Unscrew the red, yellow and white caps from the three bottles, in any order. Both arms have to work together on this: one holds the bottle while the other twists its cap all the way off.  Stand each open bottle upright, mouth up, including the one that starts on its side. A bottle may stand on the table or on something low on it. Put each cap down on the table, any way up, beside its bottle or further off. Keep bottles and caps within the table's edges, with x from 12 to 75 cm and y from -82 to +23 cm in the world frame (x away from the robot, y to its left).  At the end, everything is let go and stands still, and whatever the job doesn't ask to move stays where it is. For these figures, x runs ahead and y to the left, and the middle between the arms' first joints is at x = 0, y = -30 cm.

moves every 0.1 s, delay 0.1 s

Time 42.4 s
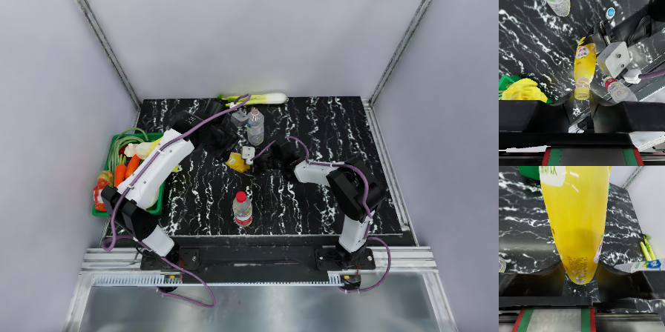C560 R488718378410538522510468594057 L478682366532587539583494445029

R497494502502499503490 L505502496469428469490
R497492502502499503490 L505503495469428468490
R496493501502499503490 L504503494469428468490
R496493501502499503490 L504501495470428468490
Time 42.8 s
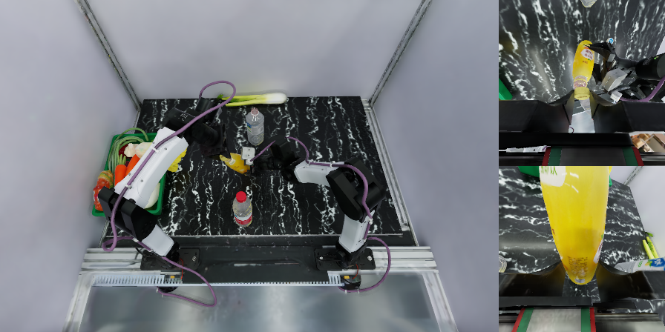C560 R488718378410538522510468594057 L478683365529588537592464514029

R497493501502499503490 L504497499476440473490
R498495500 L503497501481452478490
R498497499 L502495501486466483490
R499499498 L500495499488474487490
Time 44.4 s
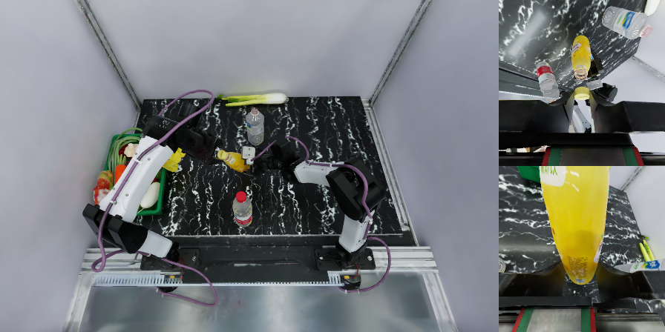C560 R487716379409535522510466594057 L476675363531588535545454576029

L501503500
L501503501
L501503502
L500503502
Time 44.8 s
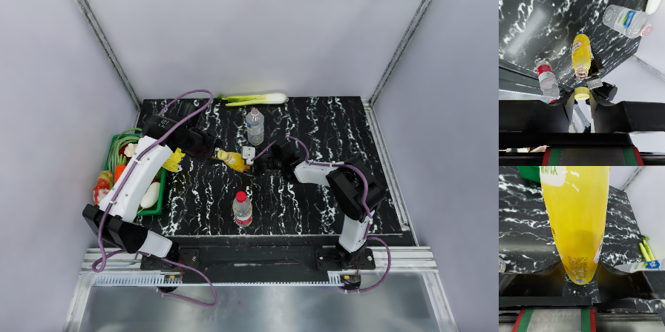C560 R487716379409535522510466594057 L476675362531589534545454577029

L500503502
hold
hold
hold
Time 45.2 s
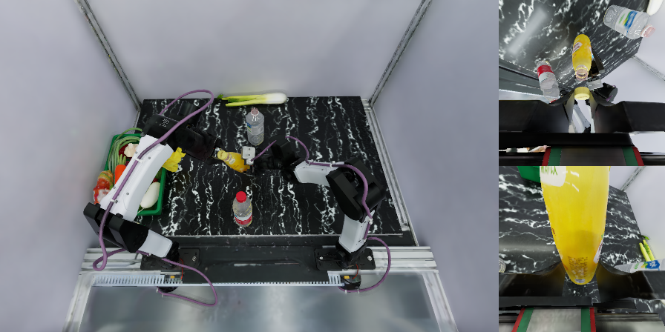C560 R487716379409535522510466594057 L476675363531589534545455577029

R500501502498500501490 L500503499501502501490
R500502503497500502490 L499506498501505502490
R500504506493501507490 L497515495501512506490
R501505510491501512490 L495524492502518509490
R501503513487501517490 L493532489502523512490
R501499513486501521490 L492536488502526513490
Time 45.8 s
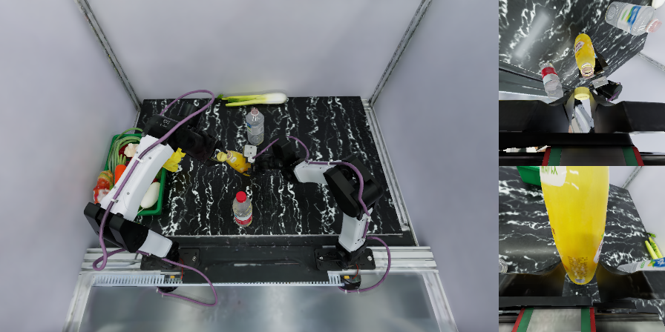C560 R488720380408532521514476596057 L475679361529590531556458571029

R499489512485500524490 L491534489503527512490
R497481512486499526490 L491534490503528512490
R498482512488498524490 L490535490503529512490
R499487511490498522490 L489534490503529512490
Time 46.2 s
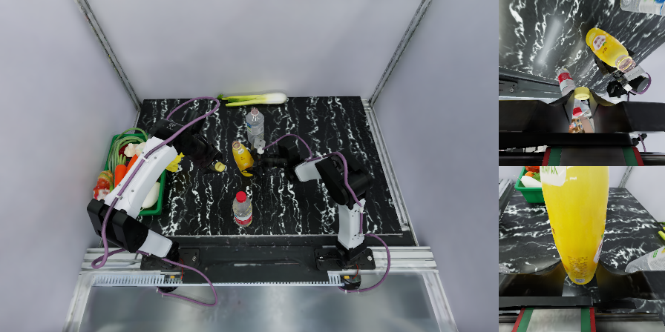C560 R489721384403517519519497598057 L473688357527593525575464555029

R498498508494498516490 L488534490503530511490
R497505505499499511490 L487534490502530511490
R496503504503499507490 L486535490502530511490
R497502504504500505490 L485535490502530511490
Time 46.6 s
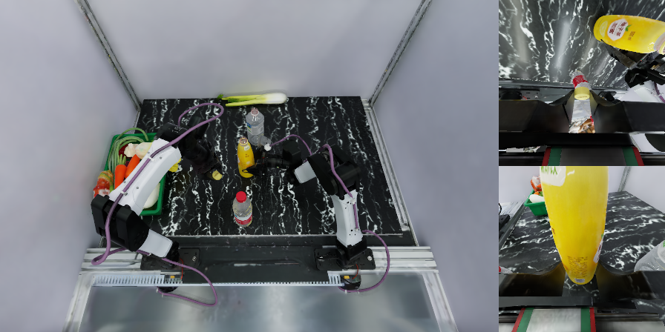C560 R489724385402507518518506598057 L470696354524595519590471533029

R498502504502500503490 L484535490502530511490
R498502504 L484533490502530511490
R499501504 L483533491502530511490
R499501504 L483533491502530511490
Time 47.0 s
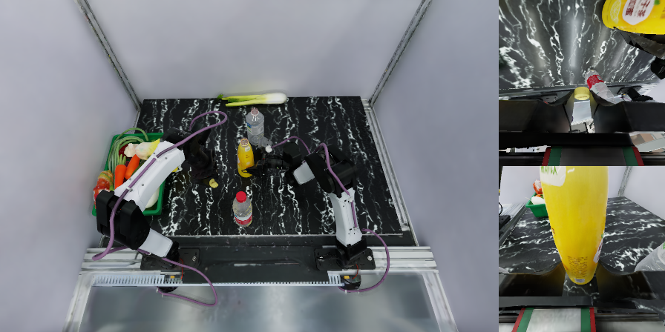C560 R489724385402504517517504598057 L466704351521597513597478509029

R499502504500501500514 L482532490502530512490
R499502504 L482531490502530512490
R499502504500501500507 L482529490502530512490
R499499504 L482529489501531511490
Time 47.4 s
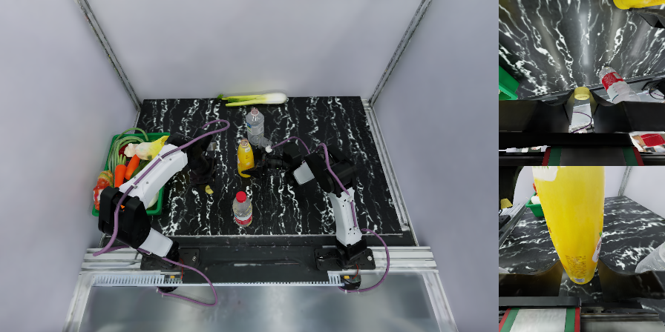C560 R489725385402505517517505598069 L462712348516598510598485485029

R499495504501501501508 L483528489501532511490
R498494504502501501511 L482527489500532511490
R503492503502500501520 L482527490500532511490
R507491502502500500513 L482527490500532511490
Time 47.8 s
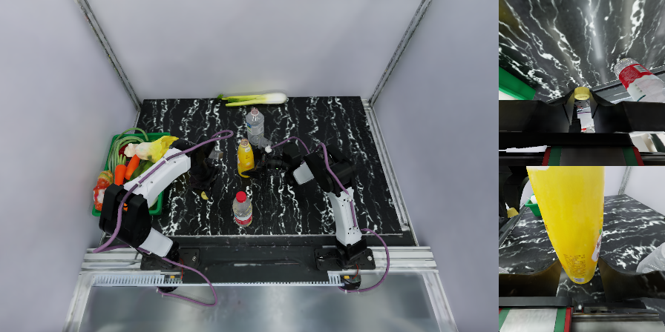C560 R489725385402504517517505598079 L458718346511599506591492460029

R518487499501500500509 L481530490500531511490
R529481497 L482532491499530511490
R537474488 L486535493500523509490
R541470480502497500500 L490536496500517507490
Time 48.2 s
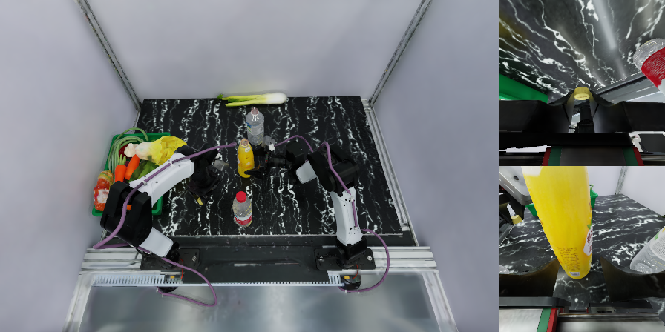C560 R495723387402505520520506598088 L453726343505600503579498439029

R538470475502496500500 L493535497501511505490
R527479464501492499500 L495530499501508503490
R518489453499490498500 L497527499502506503490
R511496445498489497500 L497524499501505502490
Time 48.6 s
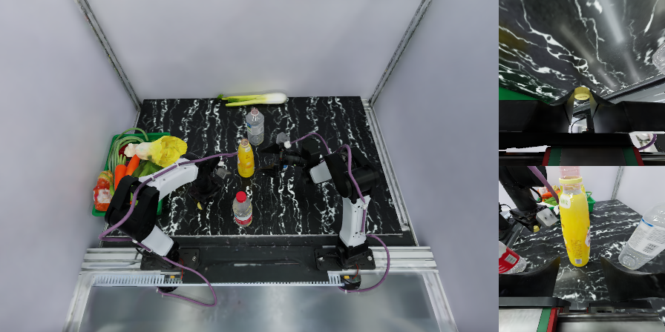C560 R505714381402504518518505598088 L452735343503600502575499434029

R506497441498488497500 L497519497501504503490
R503495441500487497500 L496515496500504503490
R500494441500486497500 L496512495500504503490
R499494441501486498500 L495510494500504503490
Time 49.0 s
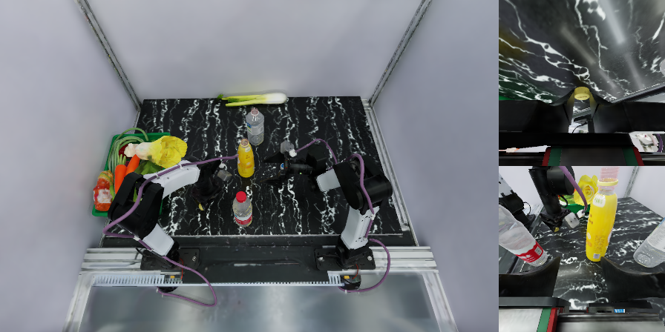C560 R507712367401506508509506599088 L453738344504600504575499434029

R499494441500486498500 L495508493499503503490
R498496441500486498500 L494507492499503504490
R499496441500486499500 L495506493499503504490
R500497440500486499500 L494506492499503504490
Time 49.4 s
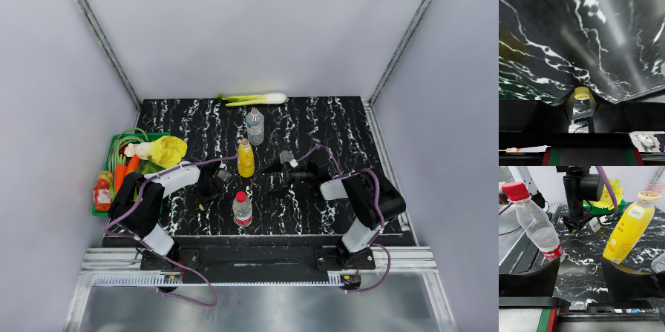C560 R505708352400506497497505600088 L453739344504600504575500433029

R501499441500486499500 L494506492499503504490
R502501448500488499500 L495505492498503503516
R503502456500489499500 L497502496499502502516
R504507470499493498500 L498495499500501501526
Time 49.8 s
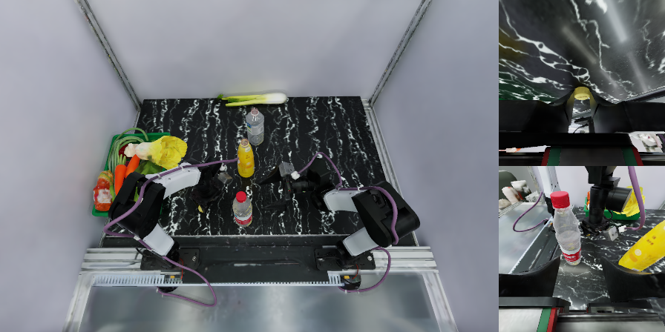C560 R505705338401505486486503599088 L452741342502600503573501432042

R504509480498495498500 L499488499500501501514
R503510485498497498500 L500477500500501500510
R503510487498497498500 L501468500
R503509487498497498500 L502462503
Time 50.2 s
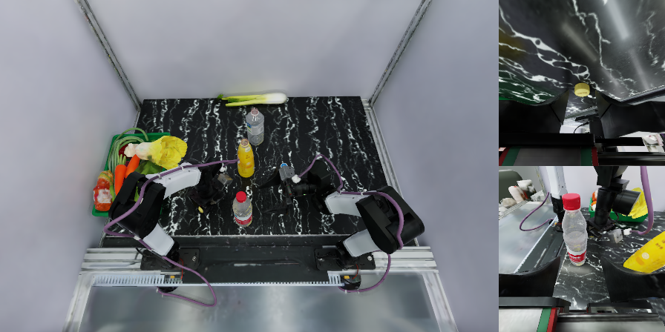C560 R505705336401505484484503599088 L451739342500600502573501431056

R503509488498497498500 L502462503
R503507489499497498500 L501472501
R502503492 L500476499
R501500496 L500479499
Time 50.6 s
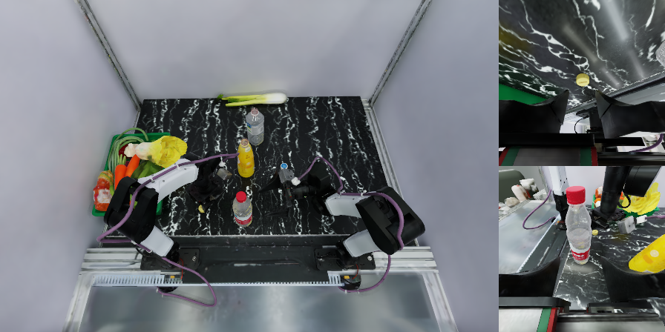C560 R506707334402507482482505598088 L451732342501600502572501431056

L501478501
L502477502
L502477502
L502478502
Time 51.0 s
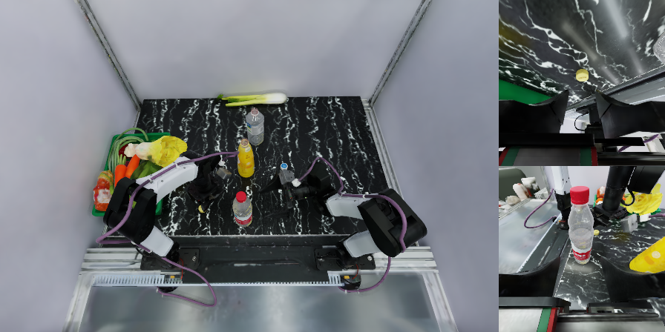C560 R506707333402507481481504598088 L451729342500600501572501431056

L502478502
L502481502
L502484502
L502487502
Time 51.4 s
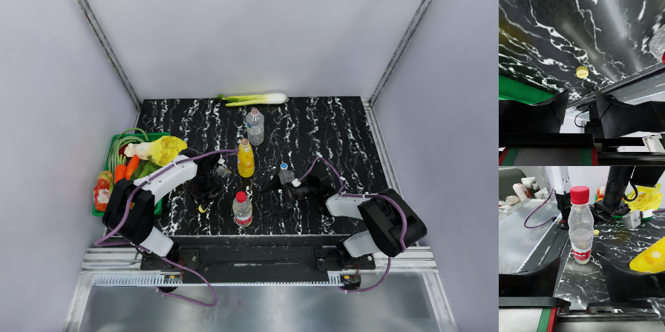C560 R506707333402507481481504598088 L451726342500600501572501431056

L502488502502499498500
L502488503503499498500
L502488503503499498500
L502489503503499498500
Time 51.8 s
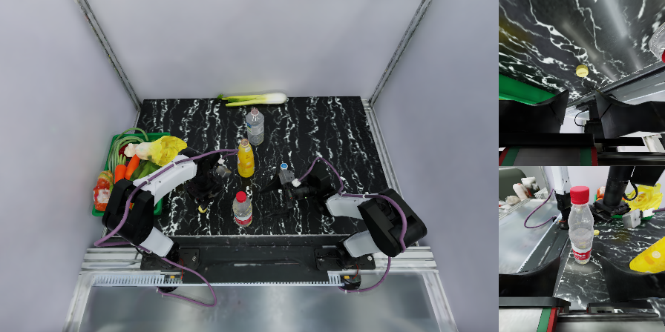C560 R506707333402507481481504598088 L451725342500600502572501431056

L502492502
L501497500
hold
hold
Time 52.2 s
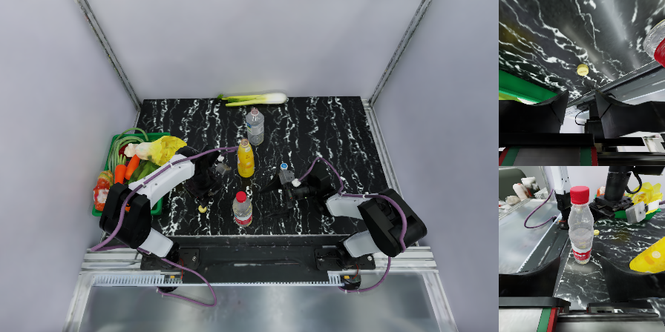C560 R506707333402507481481504598088 L452723343502600504572502431056

hold
hold
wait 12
R494504500 L501498501500502500500
R489508499 L501495502501505500500
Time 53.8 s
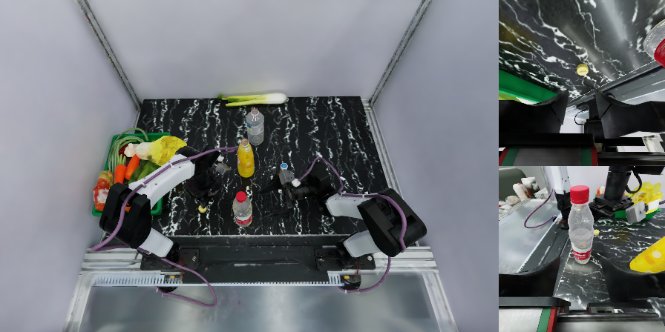C560 R506707333402507481481504598088 L452723343501600504573502431056

R477516497 L503487504503509499500
R469520497500502501500 L504480505505513499500
R466520499501504502500 L504476506506515498500
R464519502502505503500 L504470505507519498500
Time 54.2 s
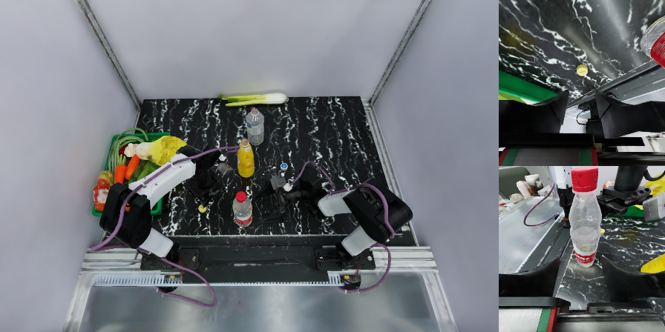C560 R498716329403509476476508597088 L453721344503600506567502426056

R463514505504506504500 L503465504508521498500
R465509508505506505500 L504462503509524498500
R466503511505506506500 L503461502509525499500
R473495514506506506500 L502463500509525500500
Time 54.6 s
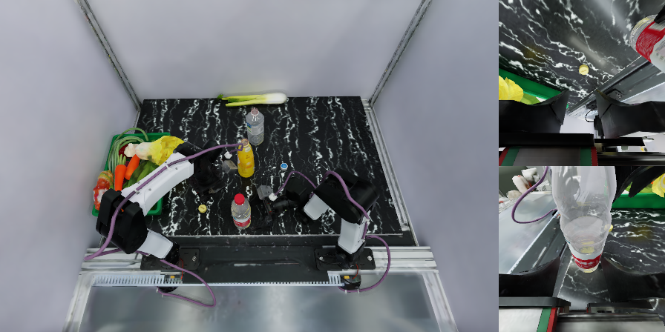C560 R489725326403510476477509597088 L456712345508599512553506415056

R479492513505505506500 L502464499509525500500
R486489512504505505500 L503465498509525501500
R490489511503504504500 L503466498510525501500
R493491510502503503492 L505467497510525501500
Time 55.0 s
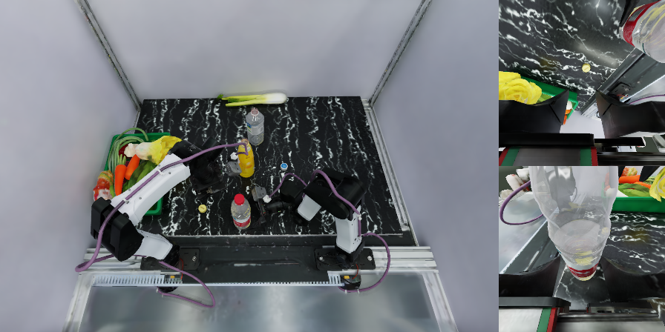C560 R486725327403509479479507598088 L458703345512598517533512406056

R494491509502503503492 L505468497510525501500
R494491508502503503486 L507469497510525500500
R494491508502503503492 L508470497510525500500
R494492507502502503486 L509472496509525500500
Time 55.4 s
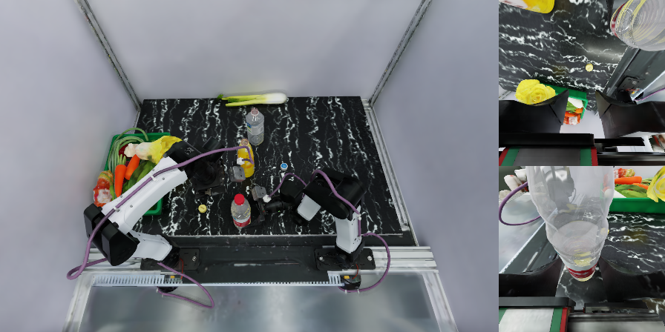C560 R485724328402508480480506598074 L462696343517596521511519403056

R496494505501501502491 L510472495509525501500
R498497502501500501485 L510472495510525501500
R500500500500500500491 L510472494510524500500
R500501500500500500479 L510472493510524500500
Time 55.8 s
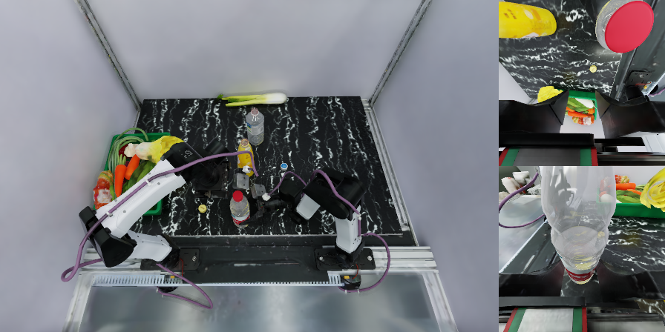C560 R484723329402506481481504598058 L466690342522595523488526404056

R500501500500500500484 L510472493511524500500
R500494500500500500488 L510472493511524500500
R500487500500500500489 L509472493511524500500
R502475504502500497489 L509472493511524500500
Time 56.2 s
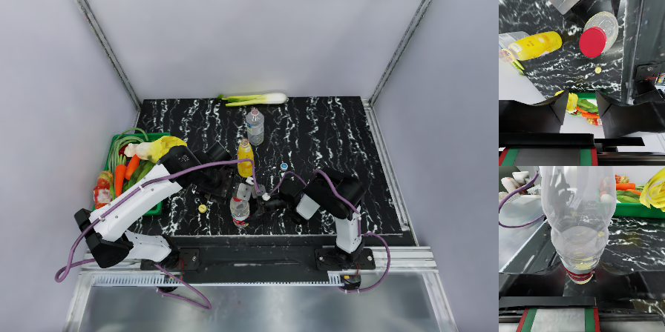C560 R484723329402506481481504598054 L471683339528593524468533411056

R503463508504501494489 L509471493511524499500
R507472516508502489490 L509472492511524499500
R513493521510502484490 L509472491511524499500
R520519524509503476490 L509472490512524499500
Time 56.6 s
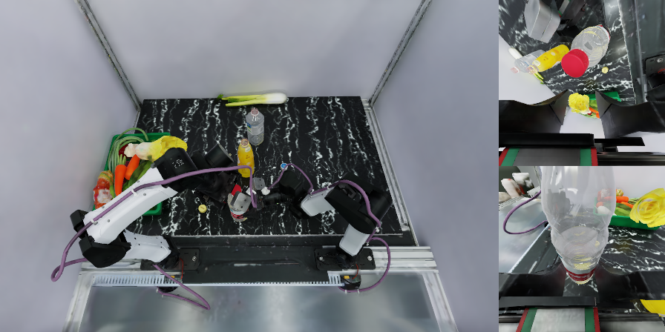C560 R483708333402508482482494598054 L475677336534591524449539423056

R525532523508504472490 L509473490512524499500
R528526521510503472490 L509475490512523499500
R529516519512502475490 L509478492512522499500
R525511514510501481490 L507483495510517499500
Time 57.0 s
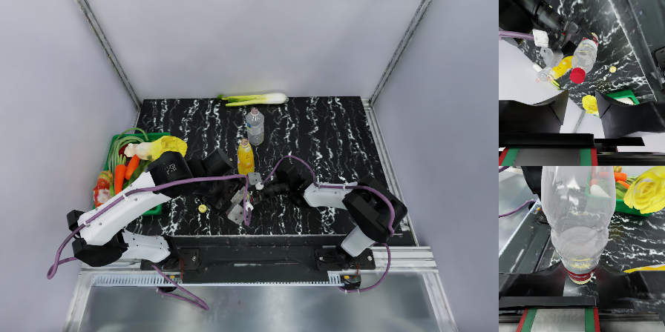C560 R487714341406532489485490598054 L479672332540589524434545440056

R523511508507500484490 L506492500508511499500
R520511503504499488490 L505498504506506498500
R517505503504499491490 L506502506505504498500
R514499504504499494490 L507505506504503498500
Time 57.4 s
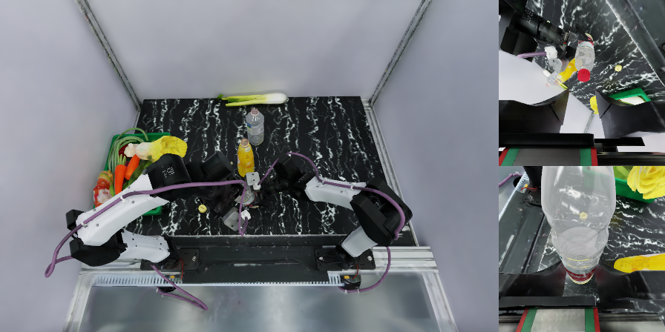C560 R492718344411545492485487598054 L480672332541588523429547447056

R511496504504498495490 L507505506504503498500
R509493503504498497490 L507504506504502497500
R508493503504498497490 L506504506504502497500
R509494503504499498490 L506503506503502497500
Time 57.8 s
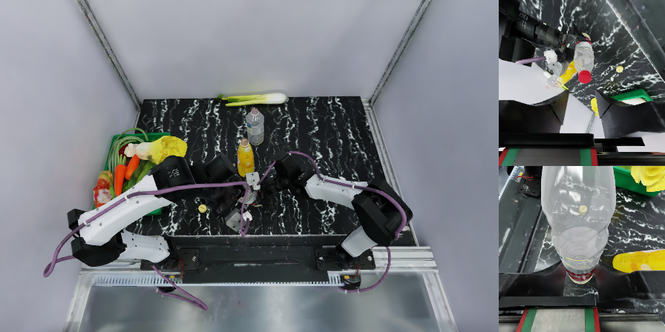C560 R494719345413549493484486598054 L482675332540588523428546448056

R509493503503499498490 L505502506503501497500
R507492502503499499490 L504499505503501497500
R505491502 L503499504503501497500
R504491501 L502498504503501497500
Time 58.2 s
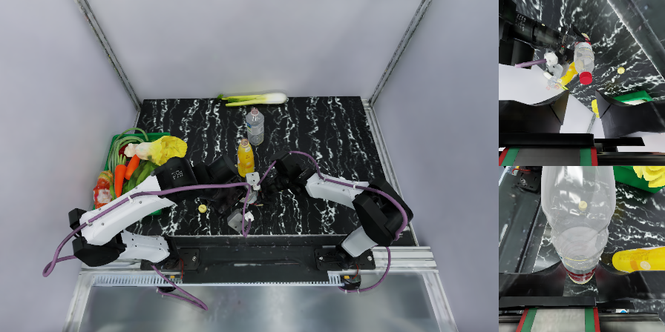C560 R495720345415552493483485598054 L483676333541588523429547448056

R504491500 L501498504503501498500
R503490500 L501497503503501498500
R503491500 L501497503503501498500
R501493500 L500497503503501498500
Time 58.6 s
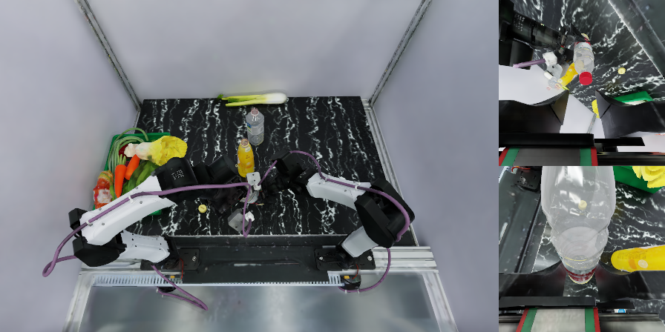C560 R496718346415552494483483597054 L483676333542588524429548449056

R501498499 L500498503
R500501497 L500499502
R499501497
R499501497
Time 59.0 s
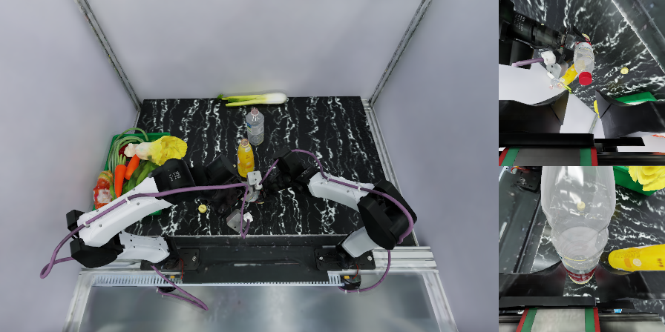C560 R496717346415552495483482597054 L483675334544586525429550451056

R499501498
R499501498
hold
hold
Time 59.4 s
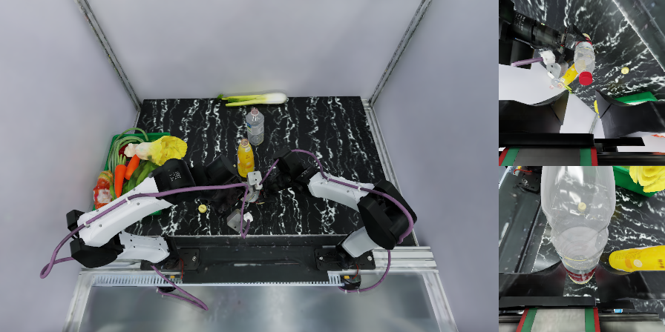C560 R496717346414551494482483597054 L483675334544586526429550451056

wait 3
L499506501
L499511502
L502518504500500499500
L505519506
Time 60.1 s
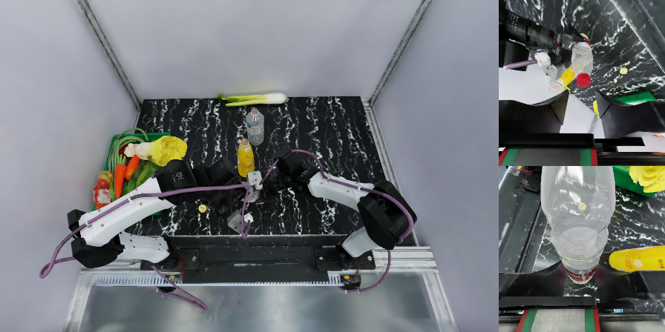C560 R496717346414551494482483597054 L482679334541588525428548450056

L508516506501500496500
L511511507501501496500
L510504505501501496500
L508499504501501496500
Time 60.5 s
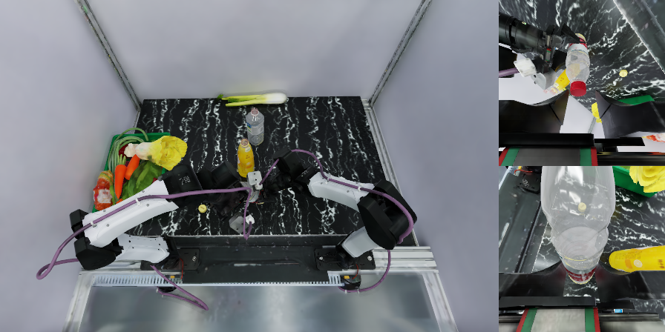C560 R496717346414551494482483597054 L483685336541587526428549450056

L506498501500501497500
L504499500
L503499499499501498482
L502499499499501498482
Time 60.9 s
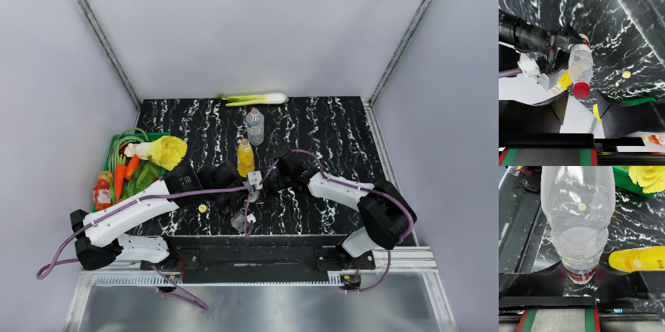C560 R496717346414551494482482597054 L484684336543586527429550451052

L502500499499501499487
L502500498
L501500498
hold
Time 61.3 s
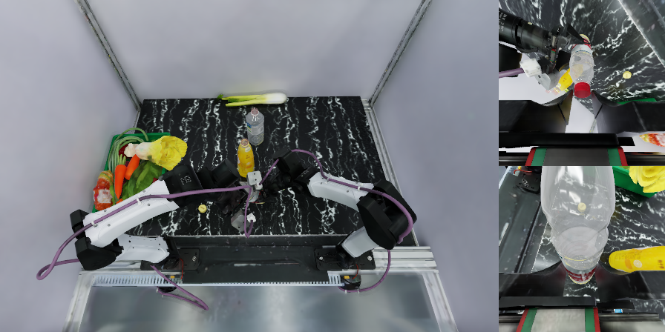C560 R496717346414551494482482597054 L485684336543586526429550451039

hold
L500500499500500500477
L500499500500500500477
L500499500500500500483
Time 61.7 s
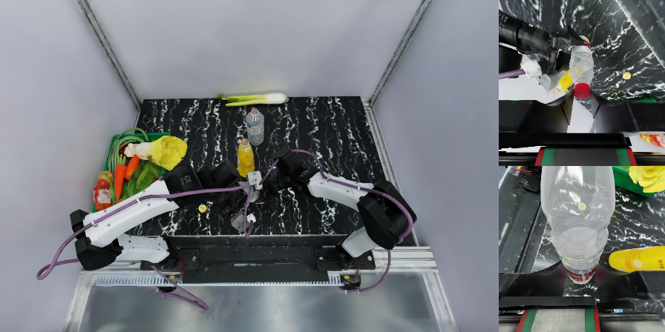C560 R496717346414551494482483597054 L485684336544586525429550451031

L500499500500500500486
L500499500500500500486
L500499500500500500486
L500499500495490497490
L500499500491480493490
L500499500481461488490
L501499501473446483490
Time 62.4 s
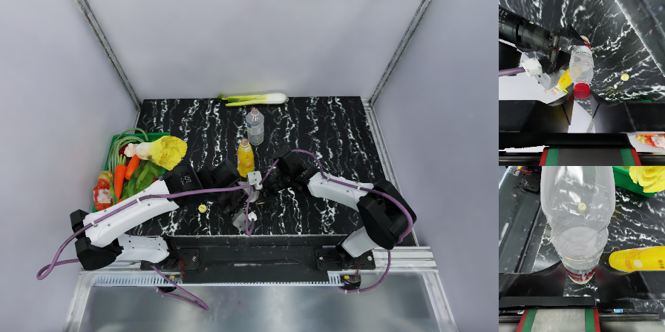C560 R496717346414551493482483597054 L485685336544586526437550441031

L501498501467435480490
L500498500465430478490
L499498498464428477490
L499497497464427477490
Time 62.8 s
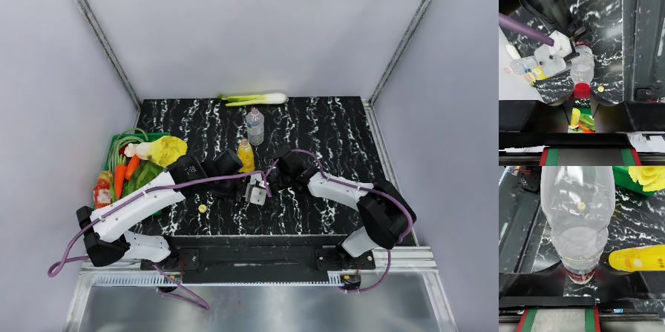C560 R496717346414551494483483597054 L485684337545586526484537408031

L499497497463426478490
L499497497463426478490
L500497496462427478490
L500497496462427478490
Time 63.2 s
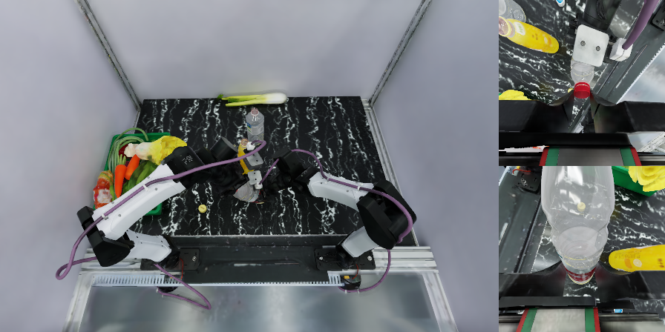C560 R496717346414551494483483597054 L485684337545585529552502414031

L500497496462427478490
L501497496462427478490
L501498495463427477490
L502497495463428477490
